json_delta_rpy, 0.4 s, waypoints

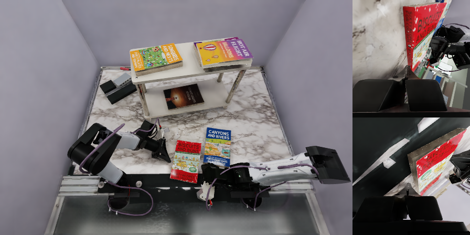R 72 -96 15, 21 50 -84, 30 79 54, 0. L 117 72 19, -19 -82 -54, -10 -54 84, 0. Camera -110 43 851, 49 -1 -87, -1 -100 0

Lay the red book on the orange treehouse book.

{"right": {"position": {"x": 2.0, "y": 5.8, "z": -0.7}, "rotation": {"roll": 1.4, "pitch": -0.1, "yaw": 0.0}}, "left": {"position": {"x": -1.9, "y": -30.2, "z": -5.6}, "rotation": {"roll": 0.2, "pitch": -0.7, "yaw": 1.0}}}
